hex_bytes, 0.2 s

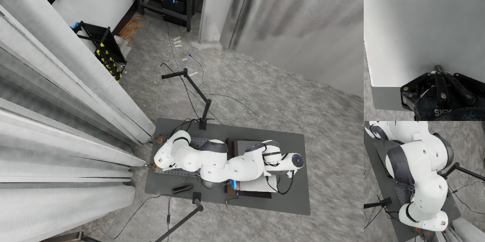R 582 1257 89, 1 100 0, 4 0 100, 0. Camera 2228, 0 95 31, 100 0 0

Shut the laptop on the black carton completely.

7F77FF84380C819803FFF
